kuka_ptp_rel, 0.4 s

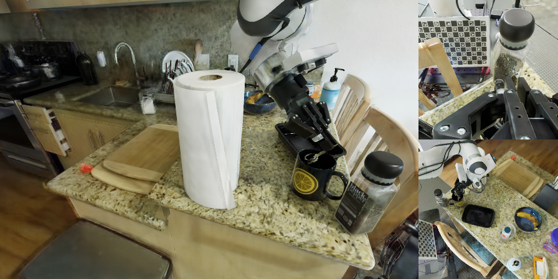R joints 23 21 -8 -91 15 60 14, 391 178 151, -80 -1 -59, 1 100 -2, 10. Camera 248 589 388, 69 -50 -52, -60 -80 -3

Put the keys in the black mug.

PTP_REL {A1 0.03, A2 0.53, A3 0.14, A4 -1.82, A5 -0.14, A6 2.54, A7 -0.59}
GRIP(0.3)
